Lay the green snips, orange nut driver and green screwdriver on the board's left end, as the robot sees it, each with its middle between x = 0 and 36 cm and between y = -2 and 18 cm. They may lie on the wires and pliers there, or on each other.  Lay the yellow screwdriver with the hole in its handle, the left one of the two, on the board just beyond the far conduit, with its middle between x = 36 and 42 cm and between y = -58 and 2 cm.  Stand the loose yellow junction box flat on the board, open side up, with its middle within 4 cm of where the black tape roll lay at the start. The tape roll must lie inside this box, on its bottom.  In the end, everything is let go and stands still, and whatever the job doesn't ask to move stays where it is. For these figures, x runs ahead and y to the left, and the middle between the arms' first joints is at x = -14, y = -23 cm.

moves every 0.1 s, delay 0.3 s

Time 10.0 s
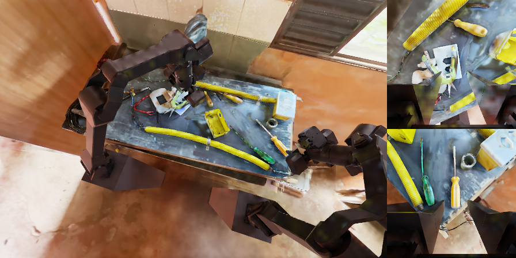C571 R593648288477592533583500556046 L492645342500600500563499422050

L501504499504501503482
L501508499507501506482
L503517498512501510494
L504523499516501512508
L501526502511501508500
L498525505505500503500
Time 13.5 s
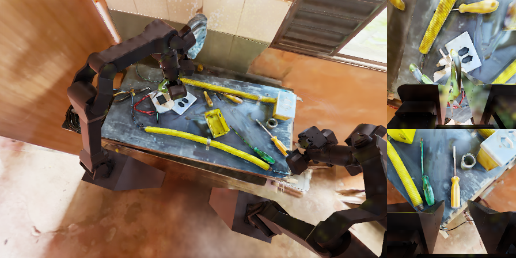C571 R593648288477592533583500556046 L478644352500600499527499404017

L450501532500537501490
L457506528501532501490
L464512523501526501490
L480523513500515501490
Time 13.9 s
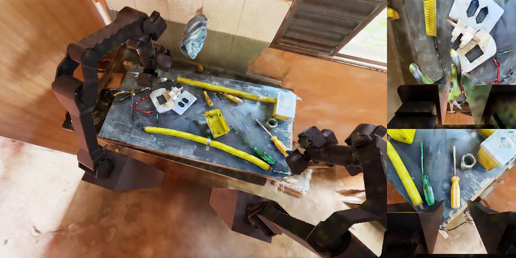C571 R593648288477592533583500556046 L457644365500600499476499403017

L491532506500507501490
L499530502
L500524501
L500516501
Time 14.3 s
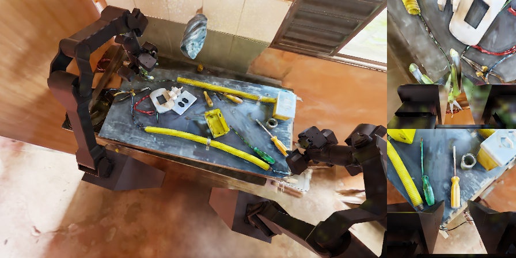C571 R593648288477592533583500556046 L445650372500600499448499415017

L500513500
L501507500500500500516
L501502500500500500516
L500500500500500500515
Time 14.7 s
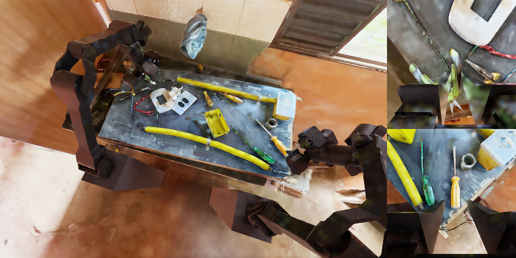C571 R593648288477592533583500556046 L445659372500600499448499415017

hold
hold
hold
hold
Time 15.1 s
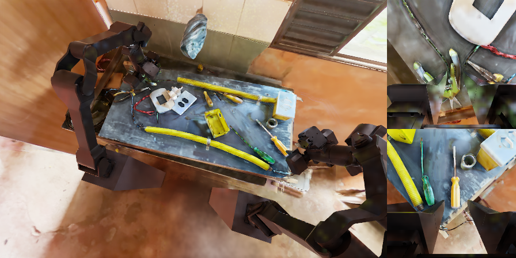C571 R593648288477592533583500556046 L445660372500600499448499415032

L500492500
L500485500
L501469499500498499500
L503458497499497499500
L512465489498487496540
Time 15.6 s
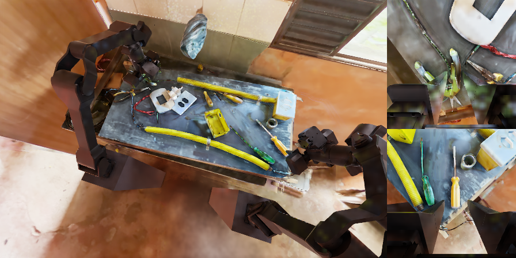C571 R593648288477592533583500556046 L445659373500600499448499415031

L522478483497479493540
L530492480497471490534
L533497478497468489513
L535500477498466489500
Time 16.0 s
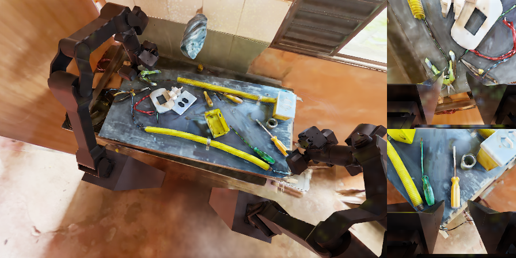C571 R593648288477592533583500556046 L448645370503600497458499409056

L535500477499466489500
L537502478500466489500
L540503480501465489500
L544506483502465491500
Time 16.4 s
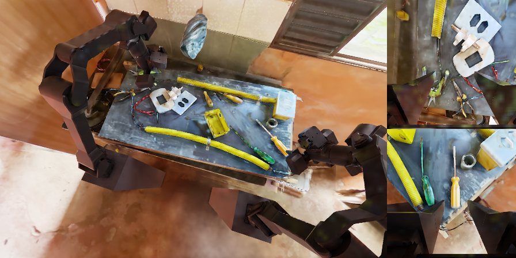C571 R593648288477592533583500556046 L461644361517599500501499400078

L548508486502464493500
L547510489501468495500
L544511493501472496500
L530509496501481498500
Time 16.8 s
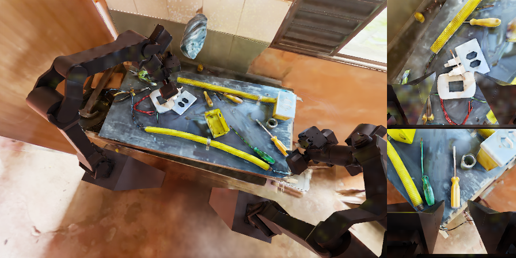C571 R593648288477592533583500556046 L478646354526596513548499412078

L520505498501488499500
L508502500500495500500
L502500500
hold
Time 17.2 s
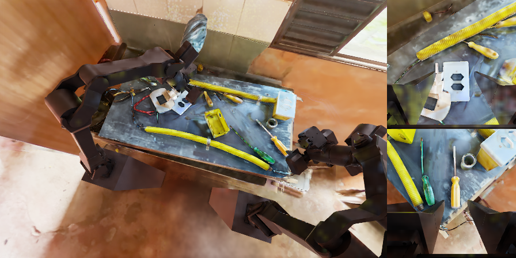C571 R593648288477592533583500556046 L493650351522595524575499434078

hold
hold
hold
hold
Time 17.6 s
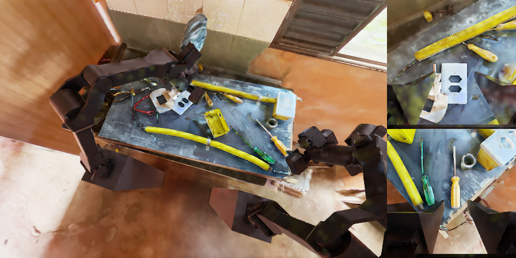C571 R593648288477592533583500556046 L494651351521595524577499436078

L502507502
L503513504
L504519504
L504520504
L504517504
L503515504
L502512503
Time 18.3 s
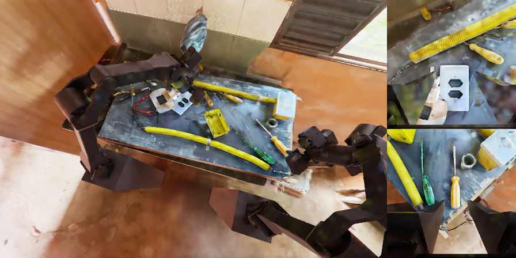C571 R593648288477592533583500556046 L495656352522595525577499436078

L501512502
L500510500
L500503500
L500502499
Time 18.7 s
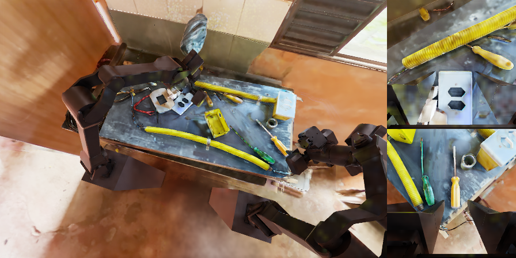C571 R593648288477592533583500556046 L497660354522594526576500436078

L499502499
L500502499
L499502499
hold
L500502499
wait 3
L499502498
L498502498
L499502498
L499502498
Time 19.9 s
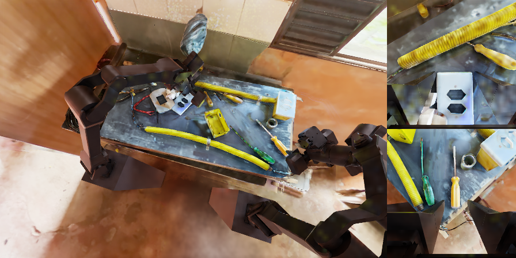C571 R593648288477592533583500556046 L497661354522594525576500436078

L498501499499500500460
L499501499499500500460
L500501499500500501460
L501500498500500500460
